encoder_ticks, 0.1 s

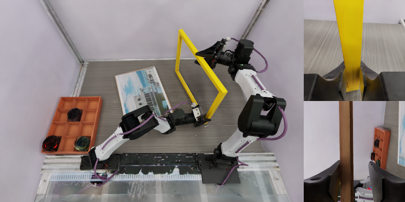R joints -9 99 79 6 -69 73, 431 -199 326, 48 87 -8, 1 -10 -100, 45. L joints -65 141 77 69 18 -1, 217 -280 84, 12 -99 7, -99 -12 0, 19. Camera -115 14 859, 50 2 -87, 0 -100 -2
1944,3175,2946,2118,1259,2882,45,1306,3652,2920,2829,2258,2035,19

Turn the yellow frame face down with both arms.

1955,3160,2959,2102,1270,2891,32,1307,3652,2921,2829,2264,2037,6
